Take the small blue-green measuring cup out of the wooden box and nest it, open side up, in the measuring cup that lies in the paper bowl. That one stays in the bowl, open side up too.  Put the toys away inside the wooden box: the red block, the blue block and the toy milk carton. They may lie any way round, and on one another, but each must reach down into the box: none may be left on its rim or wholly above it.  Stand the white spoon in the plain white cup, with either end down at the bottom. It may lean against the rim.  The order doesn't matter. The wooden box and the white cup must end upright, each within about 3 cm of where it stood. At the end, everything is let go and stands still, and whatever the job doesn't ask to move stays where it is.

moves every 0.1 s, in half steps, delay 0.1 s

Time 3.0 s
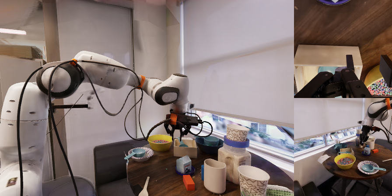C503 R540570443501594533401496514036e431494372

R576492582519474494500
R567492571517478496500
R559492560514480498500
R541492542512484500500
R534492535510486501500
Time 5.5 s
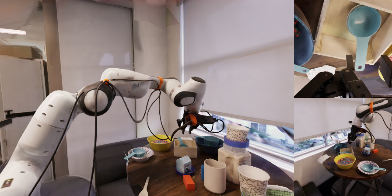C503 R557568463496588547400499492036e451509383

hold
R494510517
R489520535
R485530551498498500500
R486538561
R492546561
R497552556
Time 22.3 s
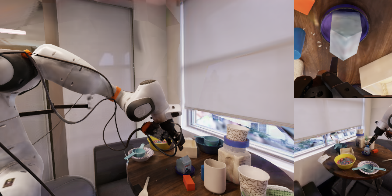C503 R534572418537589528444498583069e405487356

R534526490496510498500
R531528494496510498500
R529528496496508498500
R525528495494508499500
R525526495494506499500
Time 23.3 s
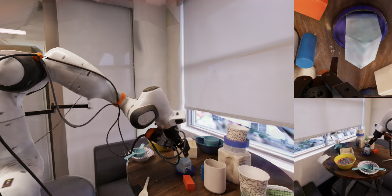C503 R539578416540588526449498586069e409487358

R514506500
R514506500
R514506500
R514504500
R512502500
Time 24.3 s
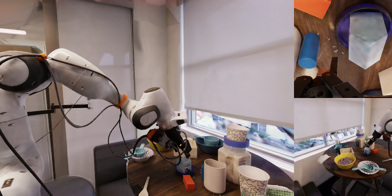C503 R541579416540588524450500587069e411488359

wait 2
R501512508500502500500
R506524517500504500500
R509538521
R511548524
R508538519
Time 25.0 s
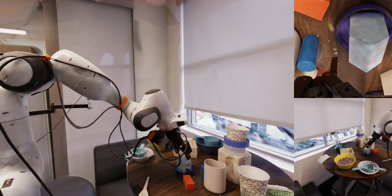C503 R542583417541589523452500587069e414488360

R506536515
R504530513
R504526513
R500520512
R500520514
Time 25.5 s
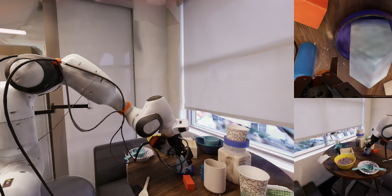C503 R544589418541589522452501588069e418489363

R500518514
R498516514
R498516514
R498512514
R496510514
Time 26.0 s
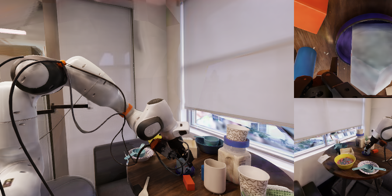C503 R545592418541589521452501588069e420489364

R496506514
R494504513
R494504513
R494502513
R494502513
R495502511
R495502511
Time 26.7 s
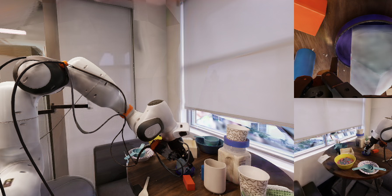C503 R545593419541589522452501588069e420490364

R495502507502500500460
R496502503500500500460
R496502499500500500460
R498502498500500500460
R498502498500500500460
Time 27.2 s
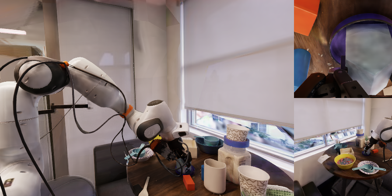C503 R544593420541588522452500588045e420490365

R496502498500500500460
R496502498500500500460
R496502498500500500460
R496502498
R496502498
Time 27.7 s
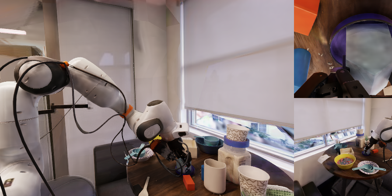C503 R544593420541588523452500588045e420490365

R496502498
R496502498
R496502498
R496502498
R496502498
R496502498
R496502498
R496502498
R496502498
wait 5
R500472498
R500442498
R504416502500506500490
R511390509500512498490
R524386531499522496490
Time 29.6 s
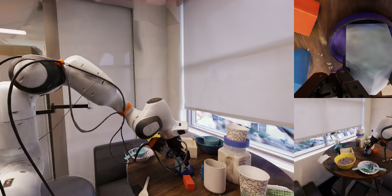C503 R542588420540589522453499588045e418489363

R536394553499528496490
R545414574499532496490
R551430587501536496490
R560448594499538496490
R568460597499538496490
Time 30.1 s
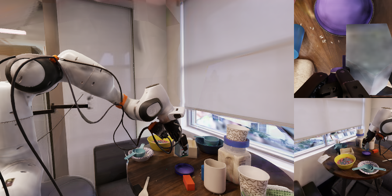C503 R544574430542589515469499595045e417489365

R574470600499538496490
R578474603499538494490
R580478603499540494490
R580480603499540494490
R577484605499540492490
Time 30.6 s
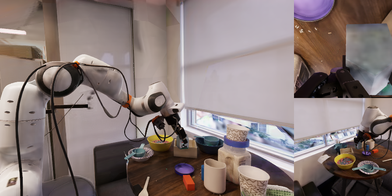C503 R550573446543590505489500599045e427494374

R577486605499540492490
R576488600499538492490
R573488590499534492490
R569488575499530490490
R562484552499522490490
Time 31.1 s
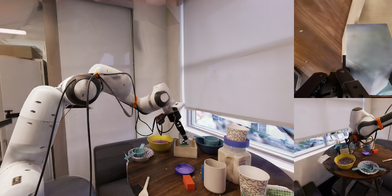C503 R556575462542591496508501600045e437502386

R557482544499520490490
R552480537499520490490
R548480534499518490490
R544482534499516490490
R540484531499516490490
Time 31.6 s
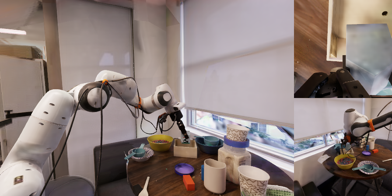C503 R560576467542591493515501599045e442508393

R541484527499516490490
R539484527500516488490
R539482525500516488490
R536482521499512490490
R532480514499510490490
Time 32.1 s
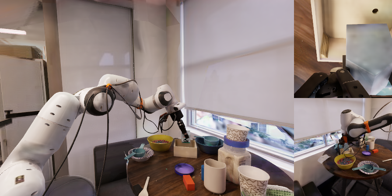C503 R562577471542590491519501598045e445512396

R531480510499510490490
R530480506499508490490
R528480506499508490490
R526480505499508490490
R523482507501506492490
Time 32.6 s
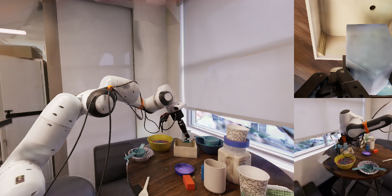C503 R563576471543590489521501598045e446514398

R517486506501504494490
R512490504
R506494501
hold
hold
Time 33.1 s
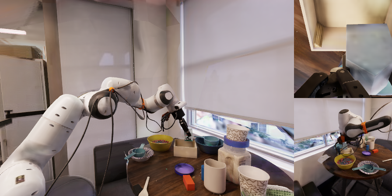C503 R566574472545588489523500597045e447515399

hold
hold
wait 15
R496524499
R494546501
R494548501
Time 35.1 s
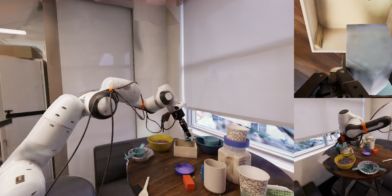C503 R565577472544589488523501597045e447516399

R498550504
R501544504
R503540504
R503534504503502494490
R505528505503502494490
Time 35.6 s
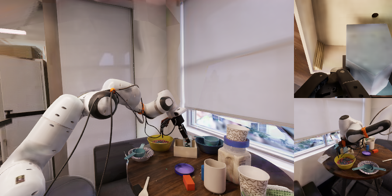C503 R564586472544589488523502597045e447515399

R505518507
R507516507
R507514507
R509514507
R509512507
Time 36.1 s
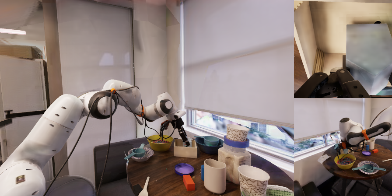C503 R564589471544589488523502597045e447515399

R509512507
R509510509
R509510509
R509508509
R511506509
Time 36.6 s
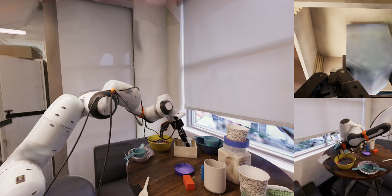C503 R563590471544589488523502597045e447515399

R511504509
R511504509
R511504509
R509506507
R507506507
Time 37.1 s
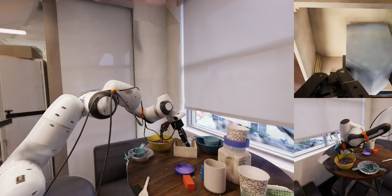C503 R564591472545589489523501597045e447516399

R505504505
R504502502500500500514
R504500502500500500513
R504498502500500500513
R504498502500500500508
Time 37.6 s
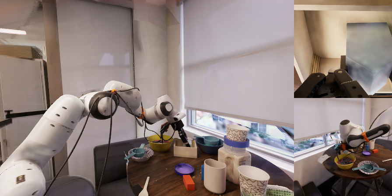C503 R564591472545588489523500597057e447516399

hold
hold
hold
hold
hold
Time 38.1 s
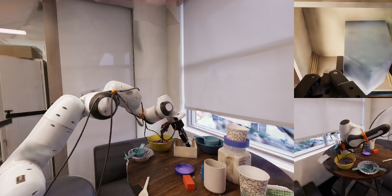C503 R565591473546588489523500597057e447516399

hold
hold
R498498498
R496498498
R496500498
R496500498
R496500498
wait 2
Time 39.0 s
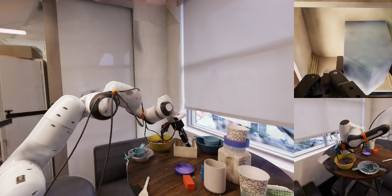C503 R565591472546588489524500597057e447516400

R498470500
R498440500
R498414500
R494400501
R490406485502506502500
R487418472503516504500
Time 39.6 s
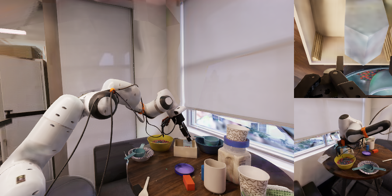C503 R566578471547587487525501597057e446515399

R487450446503524504500
R487474428503530504500
R489500414506534503500
R484514407506536503500
R478524402506536503500
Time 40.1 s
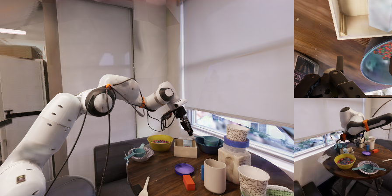C503 R567571459544587479541501591057e445512396

R475524400505536505500
R473524400505536505500
R471522399506536503500
R473524400506536503500
R471524399506536503500
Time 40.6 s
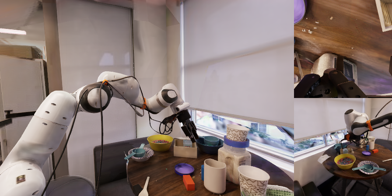C503 R566575441538587469561502579057e443508392

R473524400506536503500
R472524402506536501500
R474524402506536501500
R472524404506534501500
R473522410508532501500
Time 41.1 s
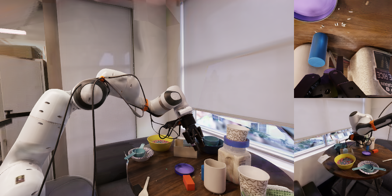C503 R565578422530587461577502564057e442505388

R474520420508530501500
R474518434508526501500
R475514458508518503500
R476512469508514503500
R475512475508514501500
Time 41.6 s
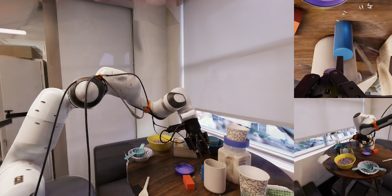C503 R565580410525587457585501553057e442504385

R477512475508514501500
R479512475508512501500
R479510477508510503500
R480510479508510503500
R480510479508510503500
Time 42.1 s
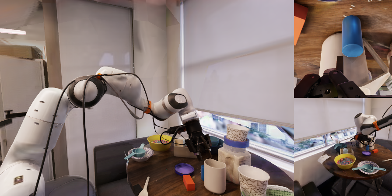C503 R564581406523587456588501547057e442504385

R480510481508510501500
R481510488508508501500
R481508493508506501500
R482506498508504501500
R482506500508504501500
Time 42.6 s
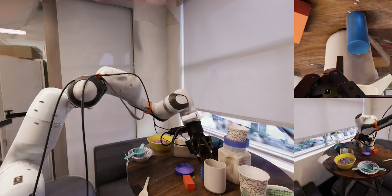C503 R564582403521587455589501545057e442503384

R482506500508504501500
R482506500508502503500
R484504500508502501500
R490502501506500501500
R496502501
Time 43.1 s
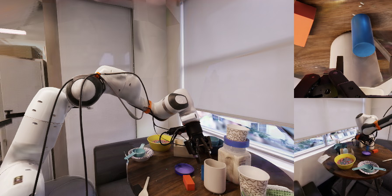C503 R561582403520588456590501543057e441502383

R501502504
R503504504
R505504505
R503502504
R504500502
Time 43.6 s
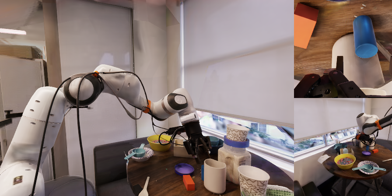C503 R561583403520588458590500544057e440502382

R504500501
R504500501
R504500501
R504500501
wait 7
R504514501
R504524499
R504532499
R502534498
R498526498
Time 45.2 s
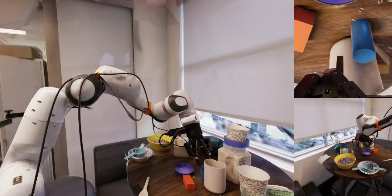C503 R562586403520588458590500544057e441503383

R497522496
R495520495
R495520493
R493518493
R493516493
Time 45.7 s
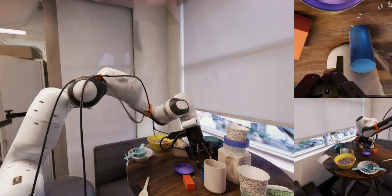C503 R563589403520588458590501544057e442503384

R493514495
R493510495
R493508495
R493506495
R493506495
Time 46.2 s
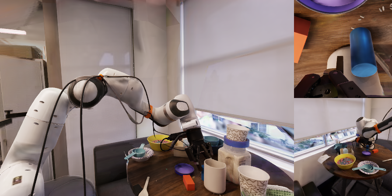C503 R563590403520588458590501544057e443504384

R493504495
R495502495500500500460
R497498496500500500460
R497496496500500500460
R496494498500500500460
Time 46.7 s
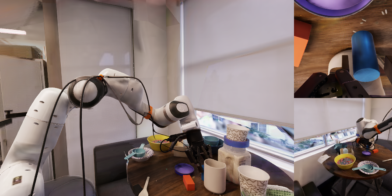C503 R562592403520588458590501544037e442504384

R496494498500500500462
R498496498500500500470
R498498498500500500470
R500498498498500500470
R500500500
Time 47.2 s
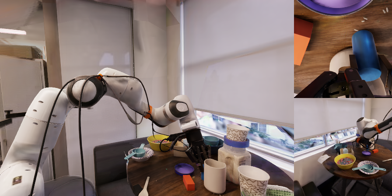C503 R562591402520589458590500544029e442503383

hold
hold
hold
hold
hold
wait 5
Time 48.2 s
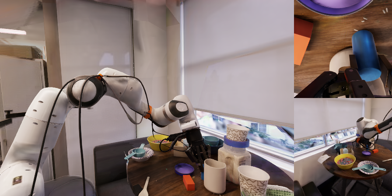C503 R562591403520588458590500544029e442503383

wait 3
R498474504
R497446510
R493420519500496500490
R493402525502490500490
R488410543502480500490
R487422557502472502490
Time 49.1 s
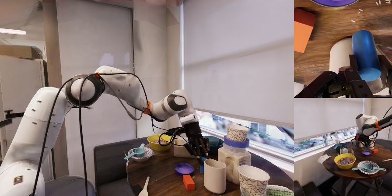C503 R561580406522588458589499545029e440502383

R485442573500468502490
R483458583499466504490
R483468589499466504490
R485474589499466504490
R489474589500464502490
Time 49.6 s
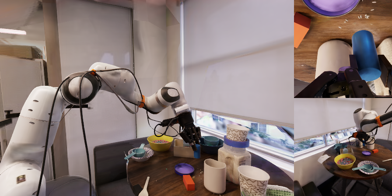C503 R558573421529588463579500561029e436500384

R491474590500464502490
R492474592500464502490
R496476594502464500490
R500478595502462500490
R502480597502462500490
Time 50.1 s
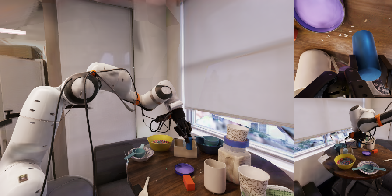C503 R554569437535588469566501575029e434500387

R504482597502462500490
R503482599500464500490
R503484601500464500490
R505484603500464500490
R505484603502462500490
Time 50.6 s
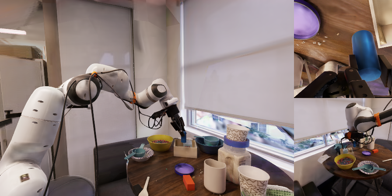C503 R551567454540588476550501587029e434502390

R507486602502464500490
R510490576502472500490
R511496570502474500490
R512500566502476500490
R512502566502476500490
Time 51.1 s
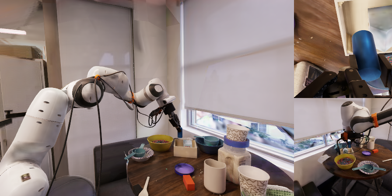C503 R550565467544588482535501594029e435504394

R511502556504480502490
R514510544504484502490
R516516534504486502490
R517518528504488502490
R517518526504490502490
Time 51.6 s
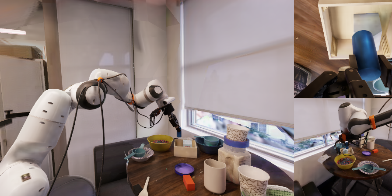C503 R550568473545588485529502596029e436506396

R515518524504490502490
R515516524506490501490
R515516522506490501490
R514512520504490502490
R510508513504492502490
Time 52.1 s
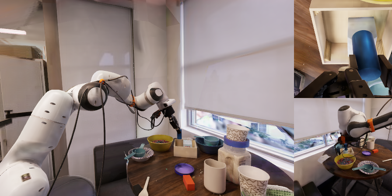C503 R551571475546588486527502596029e437507397

R511504511504492502490
R511500511506492503490
R511500511506494503490
R511500511506494503490
R507500509504494502490
